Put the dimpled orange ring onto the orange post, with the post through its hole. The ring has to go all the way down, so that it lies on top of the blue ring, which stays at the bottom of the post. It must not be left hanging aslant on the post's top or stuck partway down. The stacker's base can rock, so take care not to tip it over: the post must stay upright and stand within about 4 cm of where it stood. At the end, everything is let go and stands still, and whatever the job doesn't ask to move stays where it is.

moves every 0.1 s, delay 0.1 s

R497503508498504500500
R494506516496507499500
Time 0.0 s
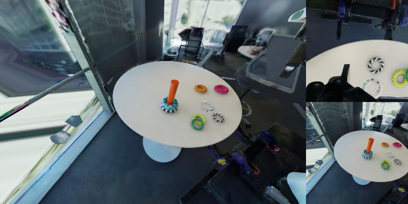C546 R624551334495596473420481444088e657455239

R490511529494513499500
R485514541492517499500
R486513542492516499500
R485515546491518498500
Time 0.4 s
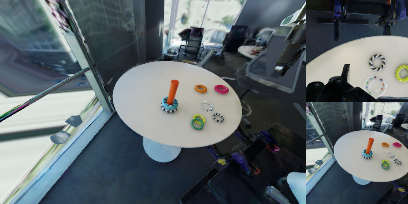C546 R622554338493595469414478453088e653454247

R485517548490519498500
R486514543491517498500
R487516544491517498500
R486516545490519498500
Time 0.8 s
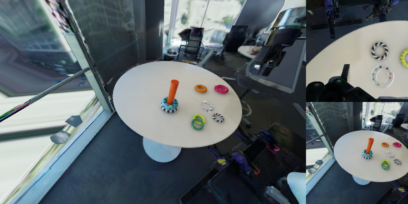C546 R618560349489592464407477470088e646454263

R488513539490517498500
R488515540489517498500
R487517542489518498500
R489514537490516498500
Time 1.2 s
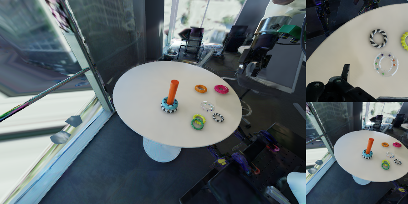C546 R614566359484590459403477488088e639457277

R489517539489517498500
R488519540489519498500
R489516537490517499500
R489519538490517499500
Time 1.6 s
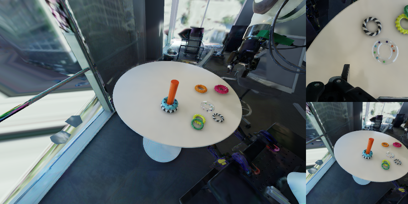C546 R610572368478586454403478507088e634463290

R488521539489518499500
R489517535490516499500
R489520537489517499500
R488523539489518498500
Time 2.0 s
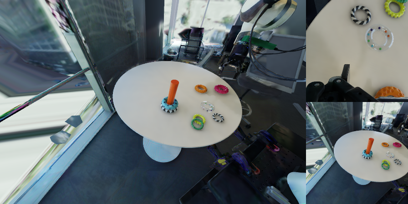C546 R607579377471583452405481524088e631471302

R489519535490516499500
R489523535490517499500
R488525536489518499500
R489521532490516499500
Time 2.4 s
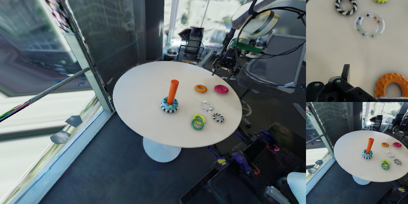C546 R604587385464579450410486542088e629480311

R489523533490516499500
R488523532490516500500
R488522530491516500500
R492514523493511500500
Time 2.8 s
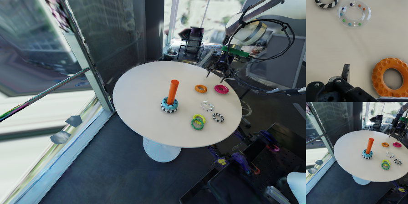C546 R601596392458576450418491557088e629490319

R493511520493510501500
R493508517494509501500
R493506517494509501500
R494506515495508501500
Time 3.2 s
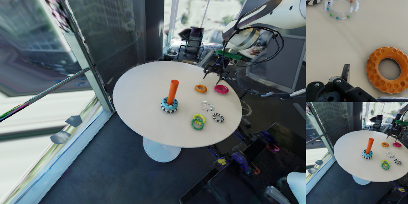C546 R600601397454574451424495565088e630497324

R494504513495507501500
R494503512496506501500
R494502511496505502500
R495502511496505502500
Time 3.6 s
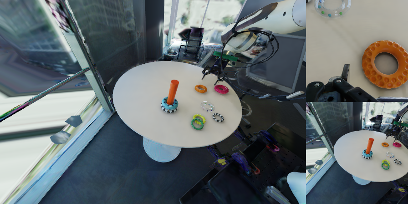C546 R599605399452573452428498569088e630501326

R495502510496505502500
R496500509496504502500
R496497507497503502500
R497495506498502502500
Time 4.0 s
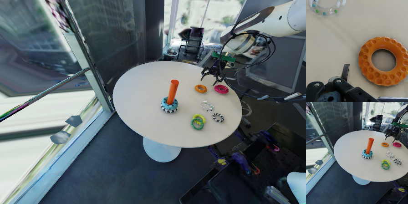C546 R599607401450572452430499571088e631504327

R497493505498502502500
R497493505498502502500
R497493505498502502500
R498495504
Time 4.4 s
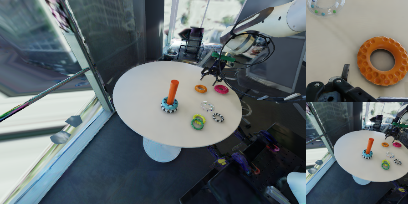C546 R598606401449572452430499572088e631505327

R499497503
hold
hold
hold
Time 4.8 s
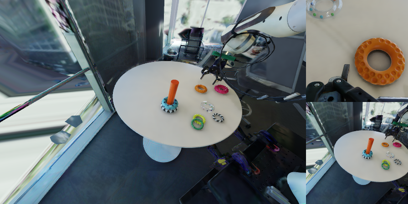C546 R598605402448570452431499573088e632506328

hold
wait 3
R504503506
R507506514
R505514512
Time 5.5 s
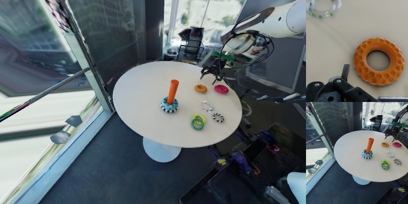C546 R598606403448570452431499573088e632507328

R502523508
R497525501
R493523498
R491518497
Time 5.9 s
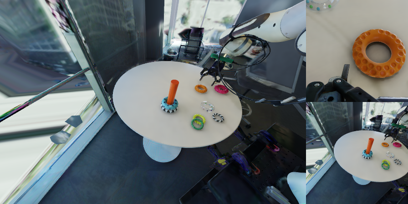C546 R598611404448570451431500573088e633511330

R491515498
R491512497
R491511496
R491509493
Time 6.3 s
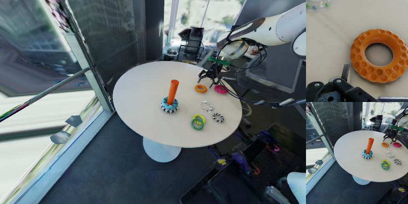C546 R596614403448569450431500572088e632513330

R491509492
R492507490
R492505489
R492503489
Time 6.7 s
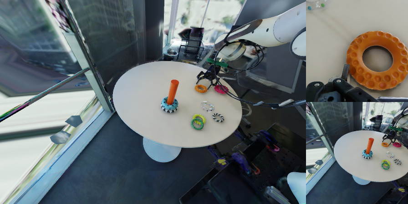C546 R593616401448569450431501572088e631513330

R493500489
R494499489
R494498489
R494497488
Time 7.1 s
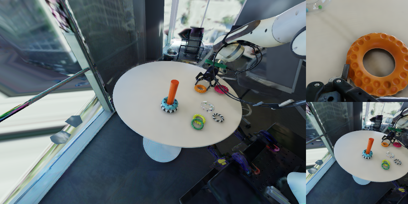C546 R591617400448569450431501572088e629512330

R494497488
R496497490
R498498492503500500500
R500498493503500500500
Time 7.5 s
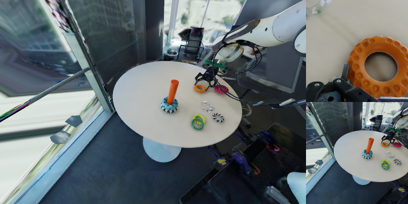C546 R589617398448569450431501572088e628511329

R501498494503500500500
R501498494503500500500
R501498494503500500500
R501498493
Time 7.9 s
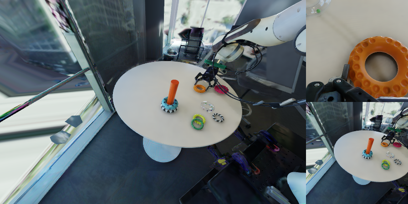C546 R589617399448570451431500573088e628510329

R501501490
R502504490
R503507491
R503506495
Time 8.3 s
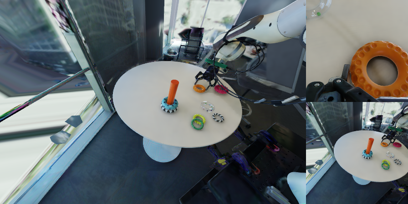C546 R589615397448571452431499572088e627507327

R502504498
R501502501
R501500503
R501500503
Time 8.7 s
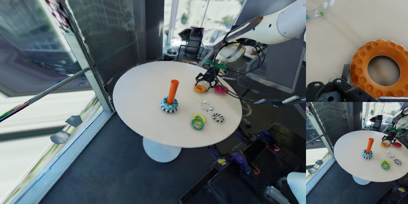C546 R589617396448570451431499573088e627506327

R501500503
R501500503
R500500503
R500500503
R500500503
R500500502
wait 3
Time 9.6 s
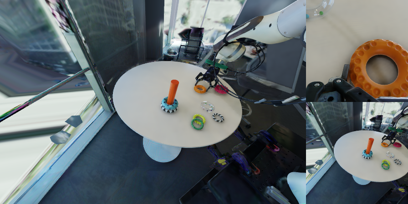C546 R589616397448571452431499573088e627506327

hold
R500502500499500500460
R500502500499500500460
R500501500499500500460
R500501499499500500460
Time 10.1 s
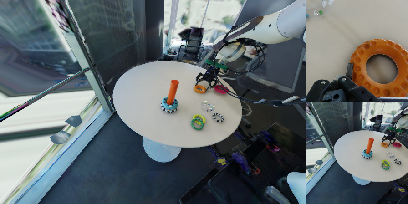C546 R589617397448571452431499573079e627506327

R500500499499500500460
R500500499499500500460
hold
hold
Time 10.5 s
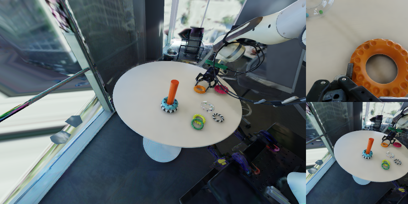C546 R589617397448570451431499572079e627507327

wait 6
R499488499
R498476498
R493454494
R488434491
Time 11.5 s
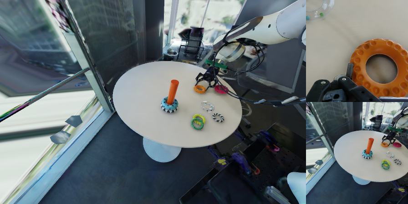C546 R589615396448570451431500572079e627506327

R479422483
R473419474
R466425463
R463432456
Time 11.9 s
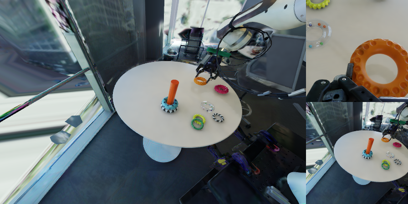C546 R582595396447569451431499573079e627496322

R459441450
R457447447
R461457451
R465466456
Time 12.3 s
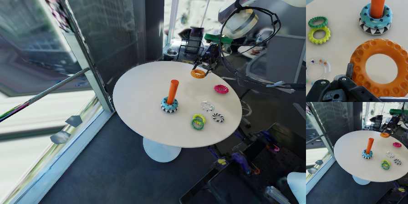C546 R568577385448569449430500572079e623484312

R469473461503502499490
R479482470503502499490
R478485470503502499490
R475485469503502500490
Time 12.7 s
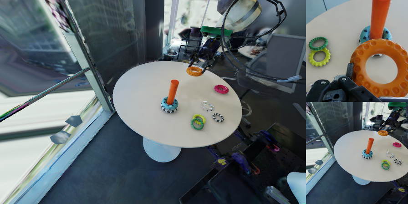C546 R558569376449569449430501571078e621476305

R470483467502502500490
R475485472502503500490
R473486471503503500490
R471487470503503501490
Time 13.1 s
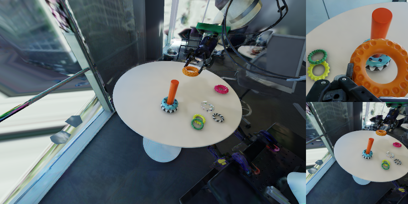C546 R550566369450570449429501571078e620473300

R468488468502503501490
R474490472502503501490
R477493474502503501490
R481495477502503501490
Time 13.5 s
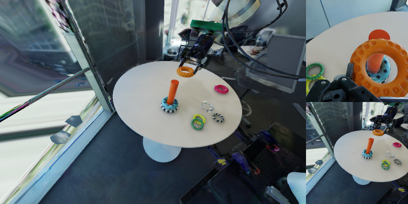C546 R540563362450570449430501571078e619471296

R483496479502503501490
R485496481502503501490
R487496483503503501490
R490496485503502501490
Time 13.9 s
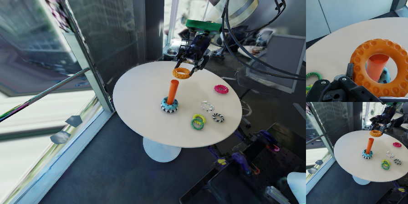C546 R535563358450570449430501571078e618470294

R492497486503502501490
R493497487502503501490
R493497487502503501490
R493497487502503501490
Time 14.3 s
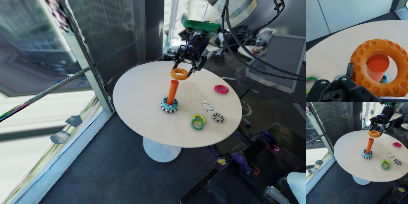C546 R532562356450570449430501571078e618469293

R495496489502502501490
R497496491502502501490
R499496492502503501490
R500497493502503501490
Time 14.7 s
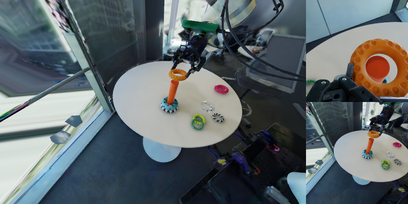C546 R530562354450570449430501571078e617469292

R500497493503503501490
R500497493503502501490
R501497492
R502498493
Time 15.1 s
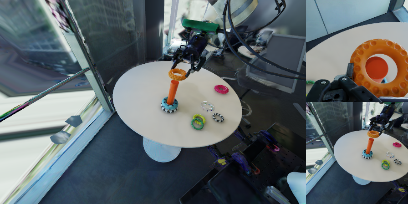C546 R530562354448570451431500572078e618468291

R502501495
R501502498
R500503500
R499502502
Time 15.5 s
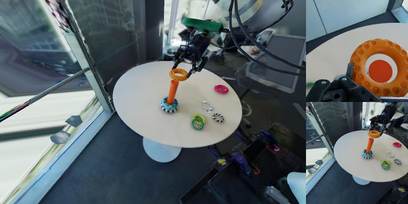C546 R531561352448570452432499573078e619466289

R499501502
R499501503
R499501503
R499501503
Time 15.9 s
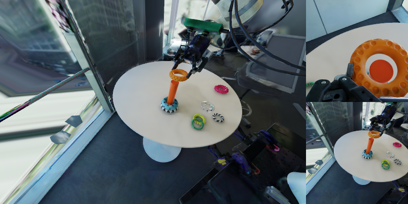C546 R531561352448570452431499573078e619466289

R499501503
R499501503
R499501503
R499501503
R499501503
R499500502
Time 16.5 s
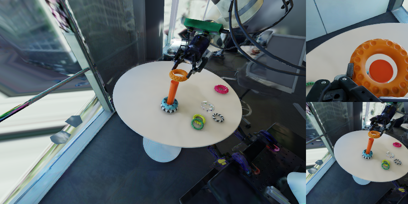C546 R531562352448570452431499572078e619466289

R499500502
hold
hold
hold
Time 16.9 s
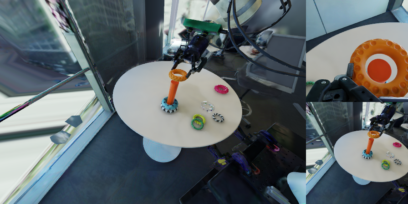C546 R530562353448571452431498572078e619467289

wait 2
R498500498
R494502498
R493506497
R492510497
R493514498
